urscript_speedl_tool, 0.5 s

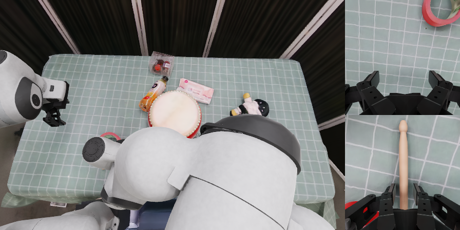R -179 826 103, 8 100 1, 16 0 -99, 31. L -423 692 283, 0 100 0, 6 0 -100, 85. Camera 848, 1 93 37, 100 -1 0

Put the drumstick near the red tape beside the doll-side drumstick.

speedl(in_tool([0.023, 0.004, -0.050, 0.00, 0.00, 0.00]), a=5) # right
rq_move(255) # right
speedl(in_tool([0.000, 0.000, 0.000, 0.00, 0.00, 0.00]), a=5) # left
rq_move(1) # left
